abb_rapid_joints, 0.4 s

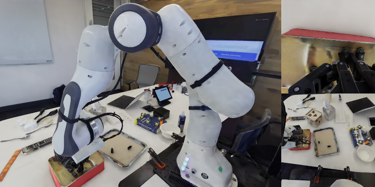R joints 53 45 -10 -125 33 168 5, 403 323 76, 0 0 -100, -15 99 1, 14. Camera -131 487 664, 65 -68 -35, -70 -71 6
MoveAbsJ [53.2,44.5,-9.7,-125.0,33.1,168.0,4.6], vmax, fine, tool0;
g_MoveTo 13.8;

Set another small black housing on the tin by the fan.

MoveAbsJ [53.1,44.8,-9.5,-124.7,32.4,168.1,5.3], vmax, fine, tool0;
g_MoveTo 0.0;
